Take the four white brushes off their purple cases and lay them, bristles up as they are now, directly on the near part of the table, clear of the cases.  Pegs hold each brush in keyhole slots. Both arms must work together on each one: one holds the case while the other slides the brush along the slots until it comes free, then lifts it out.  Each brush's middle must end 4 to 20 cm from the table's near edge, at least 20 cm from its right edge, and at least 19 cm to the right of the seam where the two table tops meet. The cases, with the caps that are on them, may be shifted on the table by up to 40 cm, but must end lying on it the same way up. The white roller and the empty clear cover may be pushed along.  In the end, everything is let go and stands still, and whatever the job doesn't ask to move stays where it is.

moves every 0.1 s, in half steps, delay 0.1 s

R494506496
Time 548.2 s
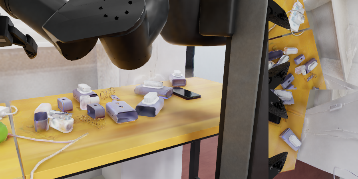C515 R571524550444557560573500568093e616516440 L415527432492558581599498512092e497506352

R487510491498498498500
R460532470496490496500
R437548456496484494500
R418566441492482495500e524484468
R412572435492480495500e531484478
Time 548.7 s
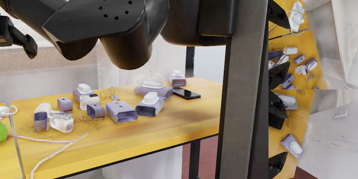C515 R562530544442560555568499573093e617515436 L415527432492558581599498512092e497506352

R412574431492478493500
R412576431491478491500
R410572434493478490500
R408572434494478492500
R414566437494480492500e510502529
